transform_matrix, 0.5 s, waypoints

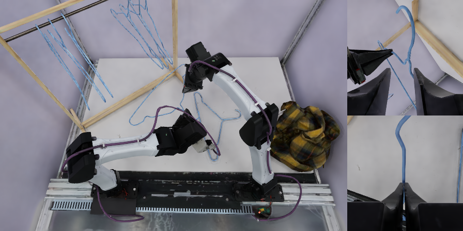R 388 7 218, 37 38 -85, 4 -92 -39, 3. L 261 5 217, 79 -26 -55, -33 57 -75, 34. Camera -160 16 962, 49 4 -87, 3 -100 -3
right matrix: 0.928 0.040 0.369 0.388 -0.112 -0.919 0.379 0.007 0.354 -0.393 -0.848 0.218; gripper: 0.003
left matrix: -0.509 -0.332 0.794 0.261 -0.779 0.571 -0.260 0.005 -0.367 -0.751 -0.549 0.217; gripper: 0.034

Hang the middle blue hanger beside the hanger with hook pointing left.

right matrix: 0.931 0.042 0.362 0.389 -0.104 -0.922 0.374 0.007 0.349 -0.386 -0.854 0.213; gripper: 0.000
left matrix: -0.519 -0.309 0.797 0.278 -0.726 0.651 -0.221 0.003 -0.450 -0.694 -0.562 0.191; gripper: 0.035
